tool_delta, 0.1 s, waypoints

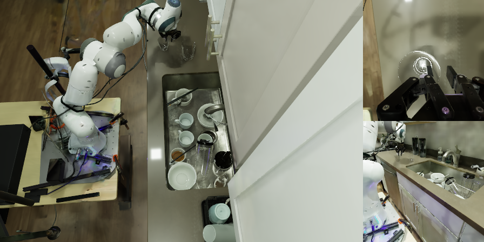R -76 1140 1160, -13 97 23, 99 13 -1, 30. Camera 1220, 0 89 45, 100 0 0

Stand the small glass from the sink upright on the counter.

R504495458501500501503
